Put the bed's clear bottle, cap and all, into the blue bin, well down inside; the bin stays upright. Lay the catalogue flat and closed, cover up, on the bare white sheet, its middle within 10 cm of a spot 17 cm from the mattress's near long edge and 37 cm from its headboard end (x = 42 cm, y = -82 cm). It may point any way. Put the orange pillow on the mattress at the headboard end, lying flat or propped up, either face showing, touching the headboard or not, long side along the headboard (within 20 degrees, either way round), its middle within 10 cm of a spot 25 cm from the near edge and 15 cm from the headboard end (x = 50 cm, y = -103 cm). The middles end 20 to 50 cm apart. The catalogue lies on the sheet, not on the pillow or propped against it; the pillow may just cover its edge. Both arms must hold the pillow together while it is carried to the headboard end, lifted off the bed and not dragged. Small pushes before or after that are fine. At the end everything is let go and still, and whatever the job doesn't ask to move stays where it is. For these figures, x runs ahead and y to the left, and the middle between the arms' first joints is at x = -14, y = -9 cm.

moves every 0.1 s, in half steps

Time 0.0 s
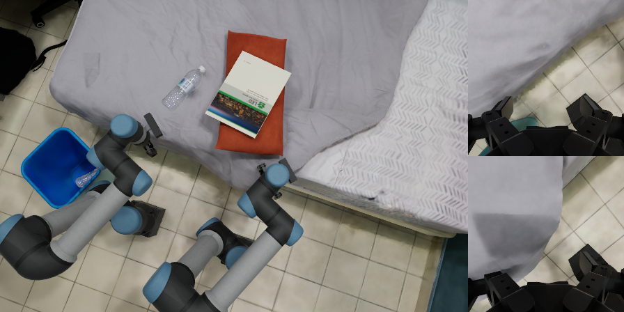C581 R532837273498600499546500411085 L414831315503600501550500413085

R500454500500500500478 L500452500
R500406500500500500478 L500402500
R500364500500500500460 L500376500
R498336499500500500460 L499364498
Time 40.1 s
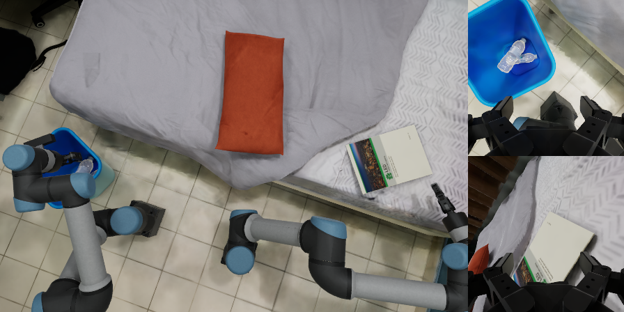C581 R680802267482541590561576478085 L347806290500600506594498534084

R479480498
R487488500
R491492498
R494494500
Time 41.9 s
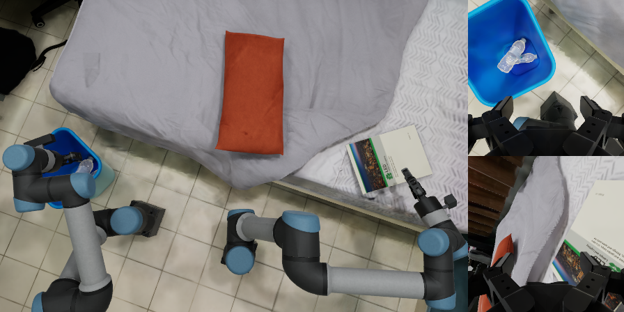C581 R646792280471538588551584481085 L347806290500600506594498534084

R228480581496484530500
R276488562497488526500
R238496561496486528500
R210508555495484533500
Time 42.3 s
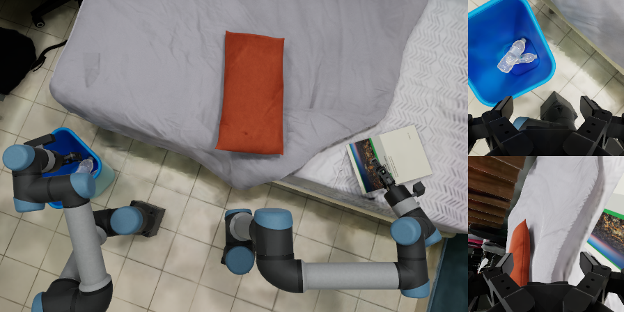C581 R617789288462535586542589482085 L347806290500600506594498534084

R262512543495488526500
R232524538494486529500
R214538528493484531500
R270534520495488525500
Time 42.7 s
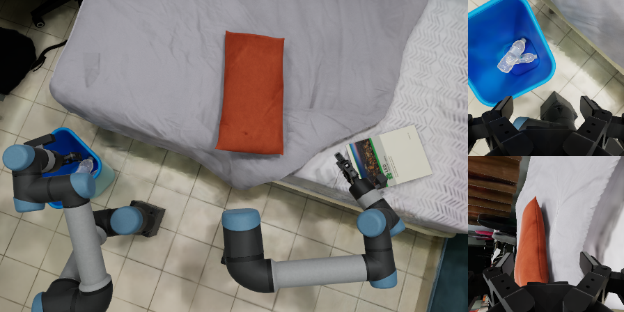C581 R589791293455532583534593483085 L347806290500600506594498534084

R253546513493486527500
R253554504493486527500
R249564497491486528500
R303552496494488521500
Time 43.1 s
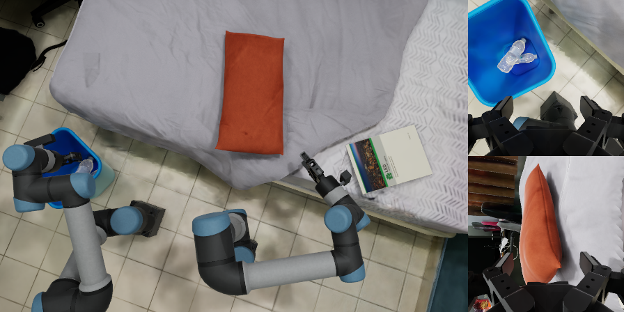C581 R556797294446528579523595482085 L347806290500600506594498534084

R321554493493490519500
R352548492494492516500
R383540493496494514500
R419530495497496509500
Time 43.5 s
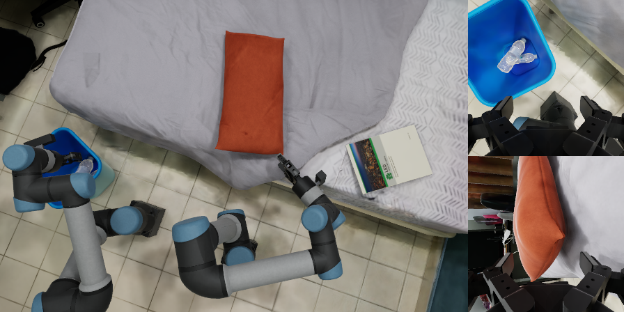C581 R538802293441527576518596480085 L347806290500600506594498534084

R449520496498496507500
R472512498
R485508500
R492504500
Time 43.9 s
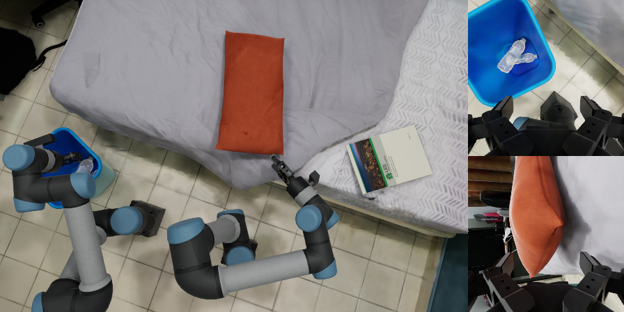C581 R533804293440526576516597480085 L347806290500600506594498534084

R494504502
R496502501
hold
hold
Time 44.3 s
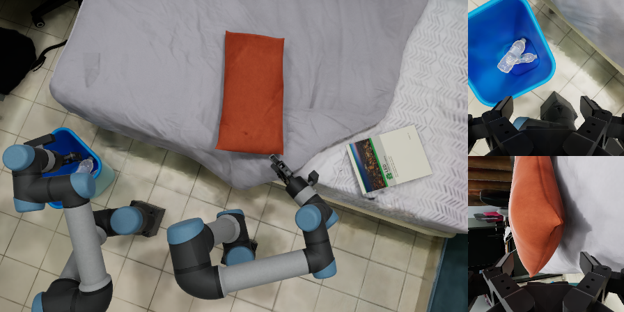C581 R533804293440526575516597480085 L347806290500600506594498534084

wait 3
L501500504
L508502519504500501500
L518504539508500500500
L532508566514500498500
L548512592520500496500
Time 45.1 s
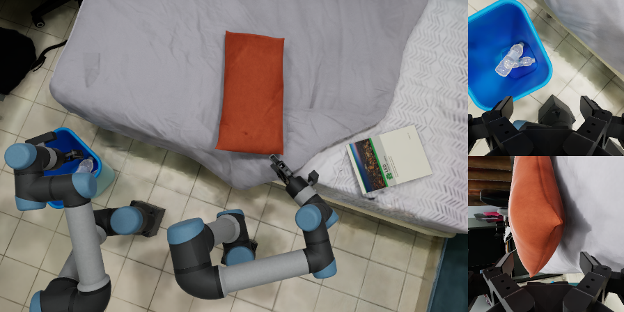C581 R533804293439526575516597480085 L349806294500600510594496534084

L568516617525500495500
L591518638529500491500
L616520651533500486500
L643518660536502481500
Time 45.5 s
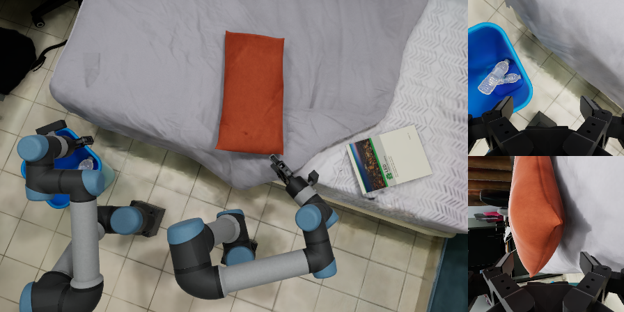C581 R533804293439526575516597480085 L356808307503598520594491534084

L670518660538502474500
L699514652538504468500
L724512638539506461500
L680510599528504469500
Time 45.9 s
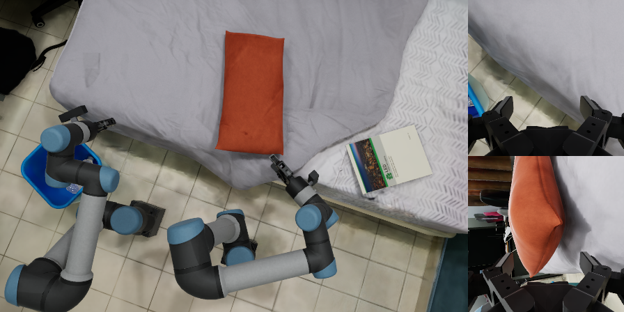C581 R533804293439526575516597480085 L380809328515591538592473529084

L697506581527506463500
L712504562525508457500
L741500547523510450500
L764496526520514442500
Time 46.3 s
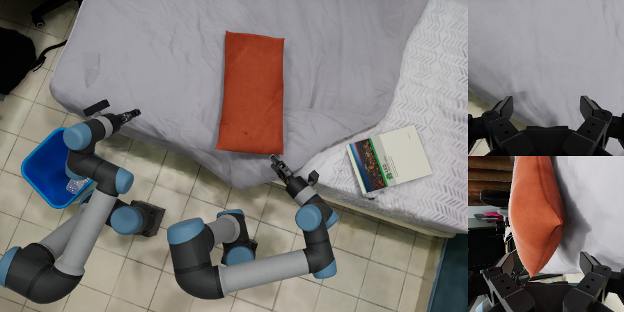C581 R533804293440526575516597480085 L405809337531582547586455522084

L709496509514512454500
L711494488511514451500
L711492465506516448500
L721488443502520443500
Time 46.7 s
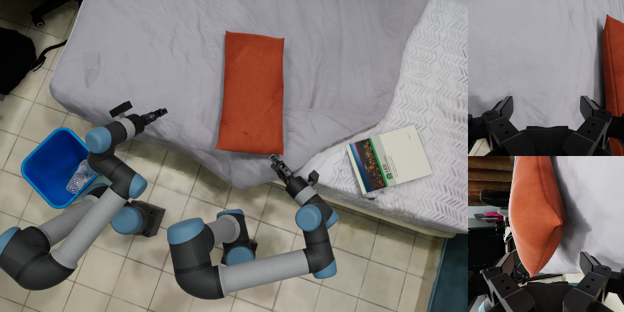C581 R533804293440526575516597480085 L432808337551571549575436514084

L724486419498522438500
L717484400494524437500
L698484385489526441500
L673484380486526446500
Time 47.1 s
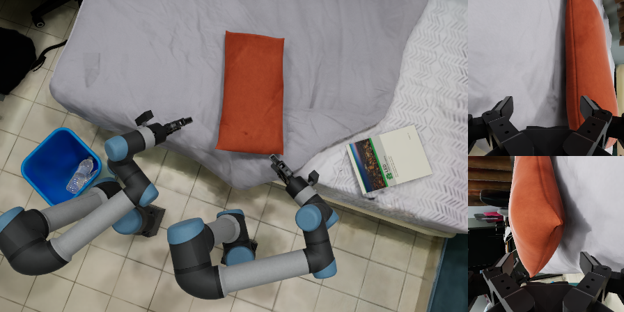C581 R533804293440526575516597480085 L458805327571555543558419509084

L648484379483526451500
L622486385483524457500
L597488398485522463500
L573492414487518470500
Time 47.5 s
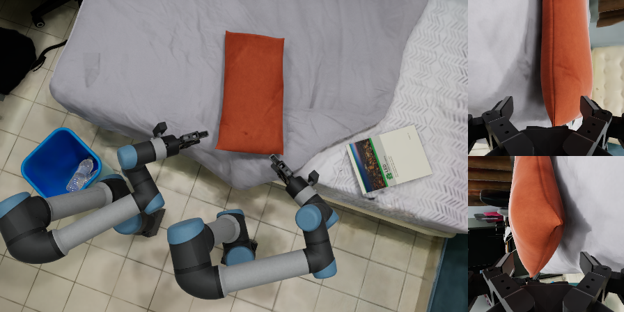C581 R533804293440526575516597480085 L473802313585542532542410509084

L550496437490512480500
L532500459492508488500
L518504476496504495500
L509506487
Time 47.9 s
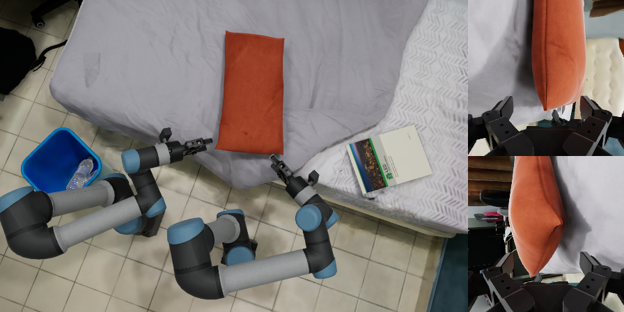C581 R533804293440526575516597480085 L478802307589537527536407510084

L505506494
L503506497
L502506499
L500504500
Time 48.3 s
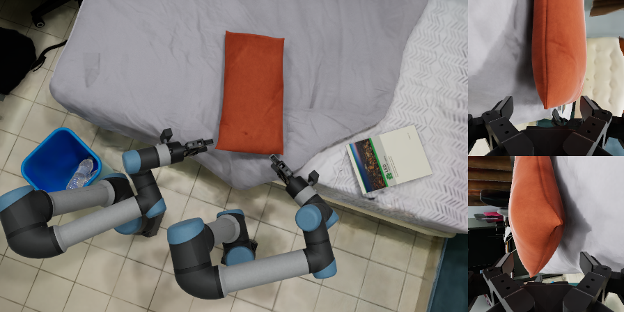C581 R533804293440526575516597480085 L479802307589537527536407510084

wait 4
R495502504 L511502503
R492502509 L523502506
R489502512 L534502509
R487504514 L543500512
R486504517 L548498513
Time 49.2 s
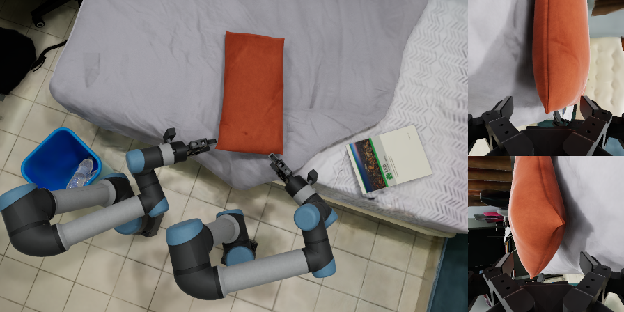C581 R532804294440526575516597480085 L482803308588538527537408511084

R487504514 L539496511
R487504514 L541494511
R487504514 L541492511
R486504515 L543492512
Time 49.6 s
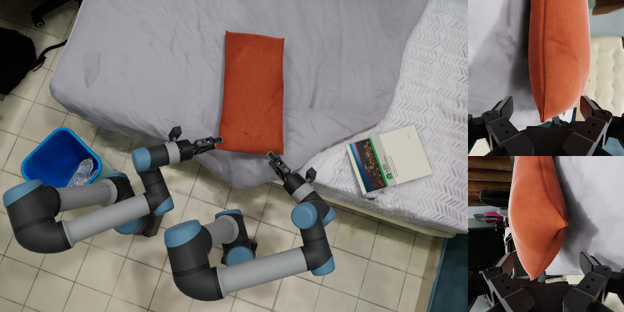C581 R531804296440526575516597480085 L486804309588538527537408511084

R486504517 L546492514
R484504517 L548492515
R487504514 L541492511
R487504514 L536492510
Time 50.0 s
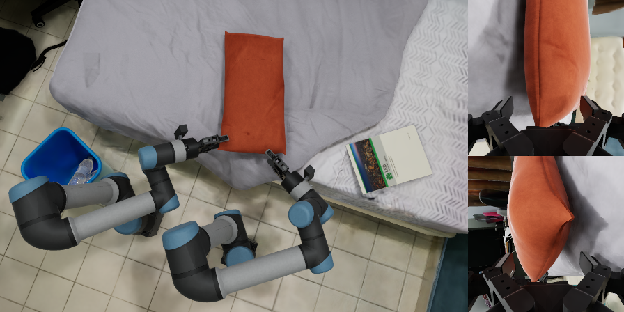C581 R529804297440526575516597480085 L492804310588538527537408511084

R487504512 L534492509
R490504509 L525492507499500498460
R492504507 L518490505499500498460
R495504504 L511490503499500498460
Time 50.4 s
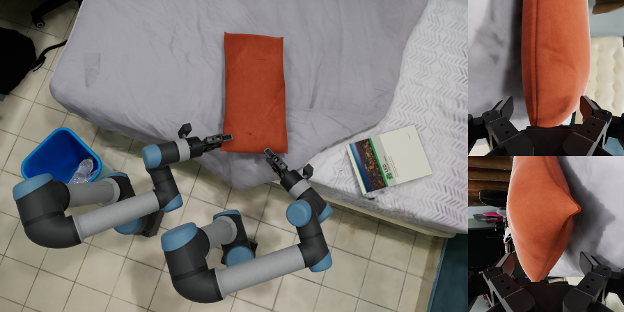C581 R528804299440526575516597480085 L495804311588538527537408511077

R497502503 L507490502
R496502501 L504492501501500498460
L504494501501500498460
L504496501500500500460
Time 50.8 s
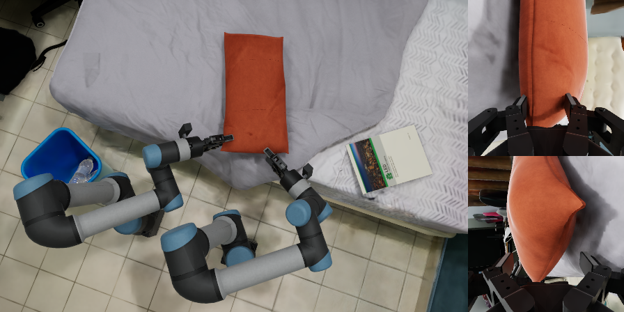C581 R528804299440526575516597480085 L495803312589537527536407511044

L502498501500500500460
L502498499500500500460
L502500499500500500460
L502500499500500500460
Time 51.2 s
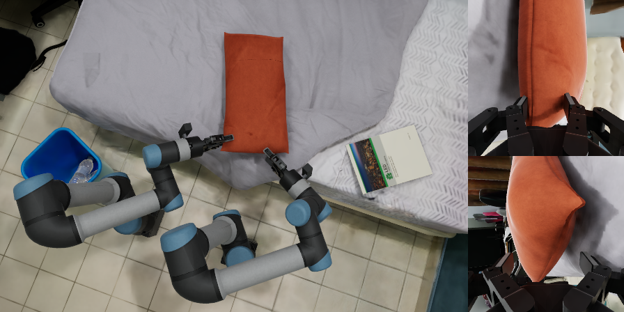C581 R528805299439526575516597480085 L495803312589537527536407511042

hold
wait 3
R495500510
R487500519
R479500527
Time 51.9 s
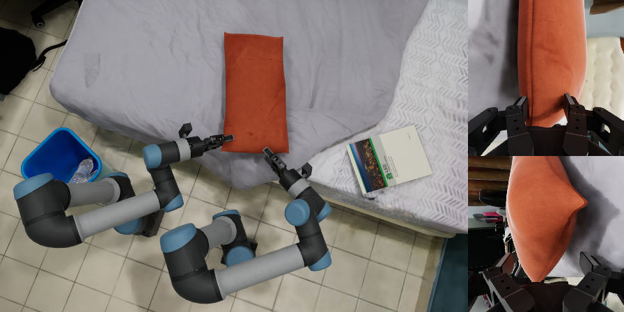C581 R527805300440526575516597480085 L495803312589537527535407511042

R474500533
R474500533
R477500530
R483500522500500500460
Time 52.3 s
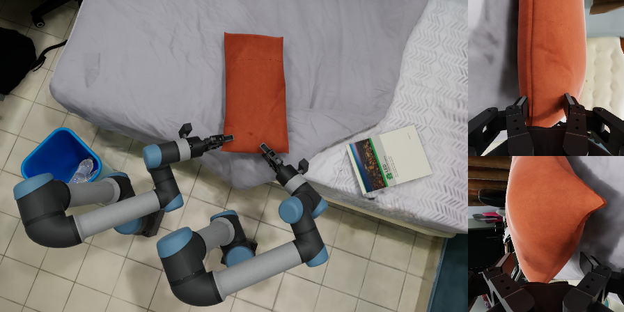C581 R525805303440526575516597480085 L495803311589537527535407511042

R489500514500500500460
R493500506500500500460
R497500503
R498500501500500500460
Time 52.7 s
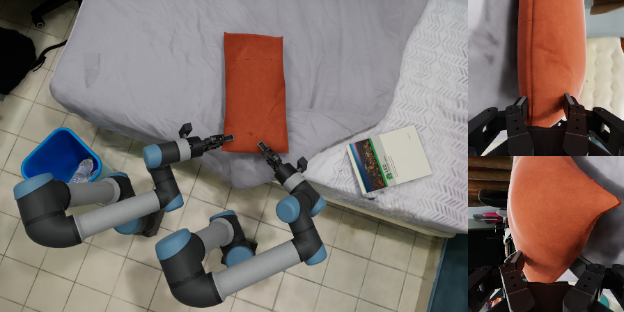C581 R524804305440526576516597480055 L495803312589537527536407511041

R499496498500500500460
R499498496500498500460
R501496496500498500460
R501496496500498500460
